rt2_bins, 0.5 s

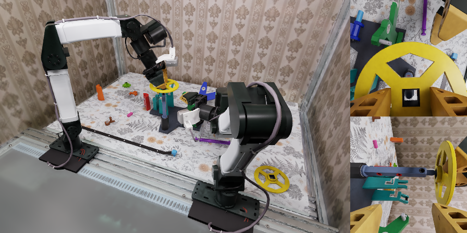R 229 -77 177, 31 95 -10, 3 10 99, 52. L 256 16 239, 13 -47 -87, -96 -29 2, 39. Camera -405 -304 598, 76 31 -58, 38 -92 0

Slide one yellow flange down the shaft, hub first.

0 128 128 128 128 129 128 108 127 128 128 128 128 128 255
